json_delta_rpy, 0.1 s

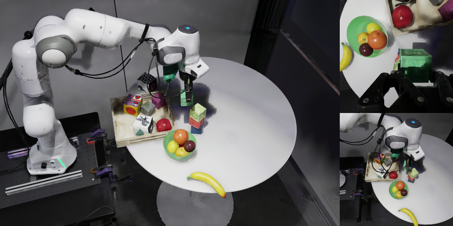R 611 -11 235, 3 -4 -100, 28 96 -3, 48. Camera 282 -898 1222, 17 63 -76, 96 -27 0

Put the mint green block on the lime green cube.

{"arm": {"position": {"x": 6.1, "y": -5.1, "z": -7.2}, "grip": 0.09}}
